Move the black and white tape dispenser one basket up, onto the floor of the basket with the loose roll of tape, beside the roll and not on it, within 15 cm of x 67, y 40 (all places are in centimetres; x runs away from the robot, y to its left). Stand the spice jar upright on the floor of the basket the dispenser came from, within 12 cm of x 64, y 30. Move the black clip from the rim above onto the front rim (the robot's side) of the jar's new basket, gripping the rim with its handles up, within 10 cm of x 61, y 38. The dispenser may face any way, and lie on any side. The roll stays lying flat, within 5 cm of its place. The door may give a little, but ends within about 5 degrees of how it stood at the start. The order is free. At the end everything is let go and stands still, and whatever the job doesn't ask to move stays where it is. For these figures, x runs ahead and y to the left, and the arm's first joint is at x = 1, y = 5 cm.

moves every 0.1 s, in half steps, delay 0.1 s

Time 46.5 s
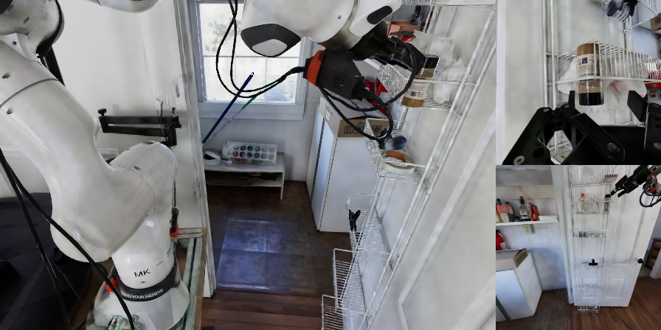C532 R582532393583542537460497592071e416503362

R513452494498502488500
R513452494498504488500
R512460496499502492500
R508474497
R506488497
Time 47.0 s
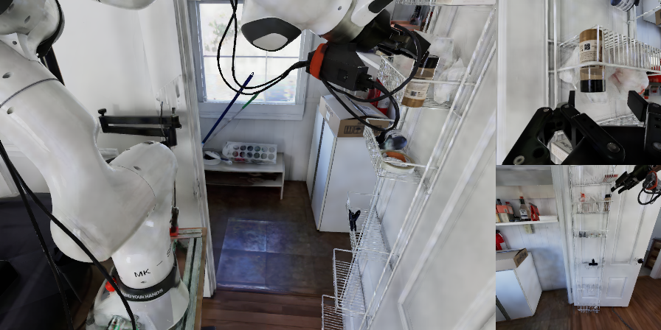C532 R583526393585538536461500592071e417503362

R505498493
R503502495
hold
hold
hold
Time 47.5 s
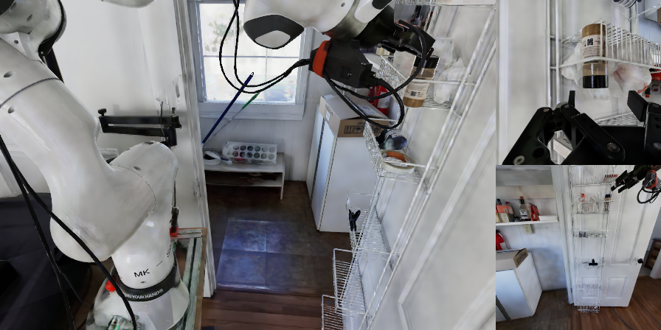C532 R584526392585538536461500592071e417503362

hold
hold
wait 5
Re492512528
Re486524555
Re482536580
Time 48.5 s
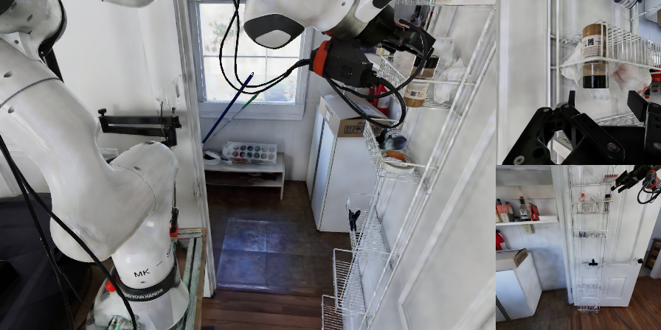C532 R584526392585539536461501592071e417504365

R494498503e481546596
R494496503e481554600
R494496503e485556598
R496498501e491558595
Re498558587
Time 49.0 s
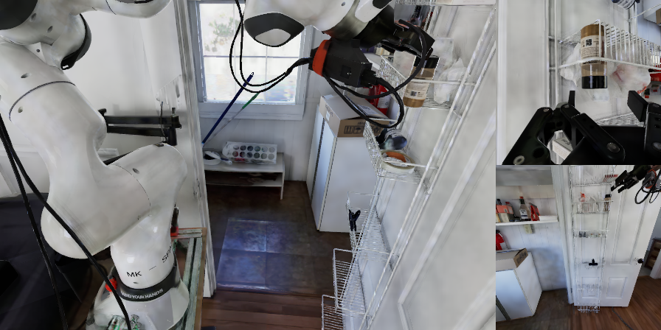C532 R584525393585538536461500592071e415511379

R499502496
R499504494
R499506496
R500506500
R500506500
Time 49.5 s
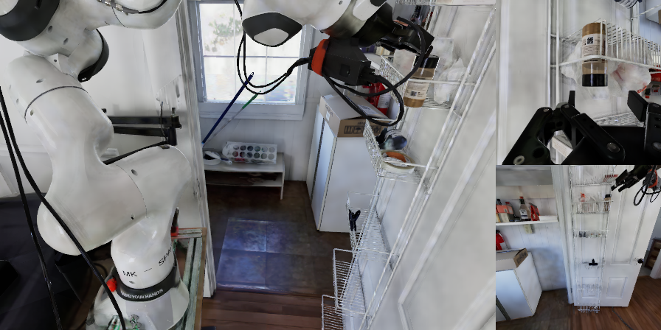C532 R584525392586538535461501592071e415517388

R502504500
hold
hold
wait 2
R524516508
R541530516
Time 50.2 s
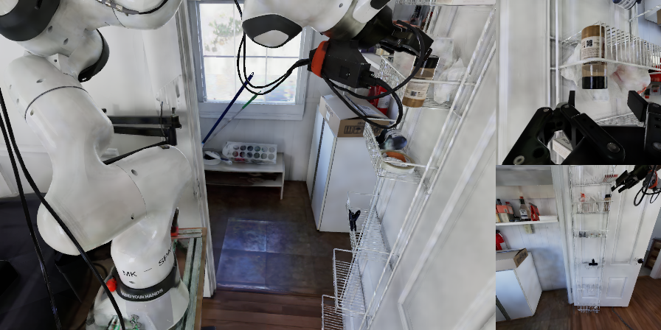C532 R584526392585538536461500592071e416517388

R545534515
R553528516501502496500
R553516514501504494500
R551510516503504491500
R543506514501502494500
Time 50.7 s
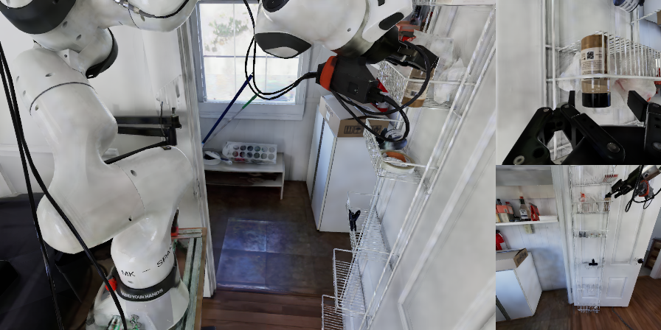C532 R590533395585537537460499592071e421515390

R538502512501502494500
R534498509501502494500
R532496509501504494500
R532498509499504494500
R530498509499504494500
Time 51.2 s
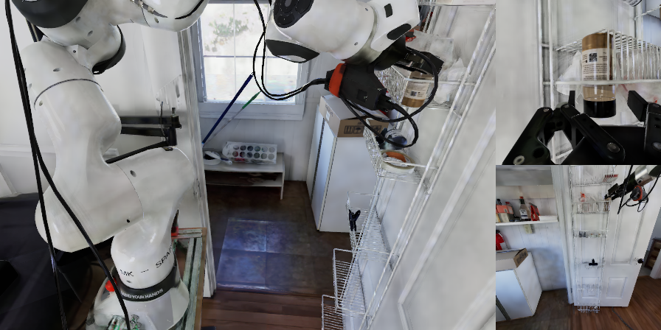C532 R595534397586534538460499592071e426513390

R530500509499504494500
R525498506499504494500
R519498503
R514496502
R510494500
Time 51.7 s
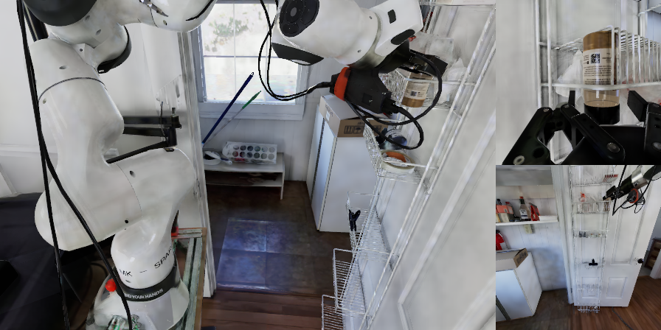C532 R597535398587532538460499592071e428513391

R510494500
R508496501
R509496503
R507498503
hold
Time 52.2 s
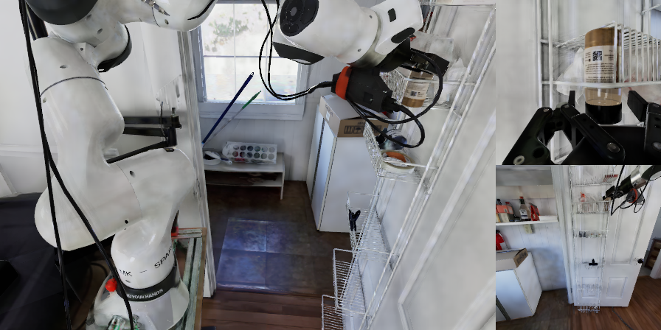C532 R598534398588531537461500592071e429512391

hold
hold
hold
hold
hold
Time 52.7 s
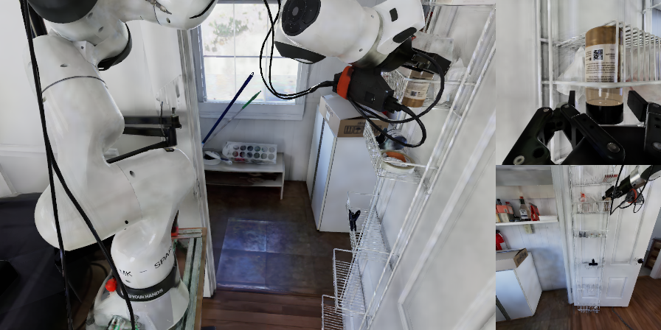C532 R599534398588531537461500592071e430512390

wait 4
R496500501500500500460
R496500501500500500460
R496500501500500500460
R496500501500500500460
R496500501500500500460
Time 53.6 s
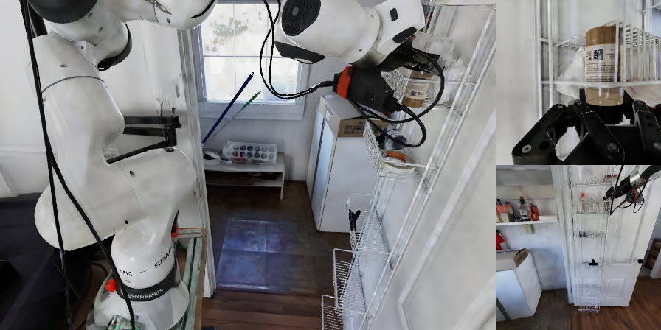C532 R599534398588531537461500592044e430512390

R498500500500500500460
R498500500500500500460
R498500500500500500460
R498500498
R498502498
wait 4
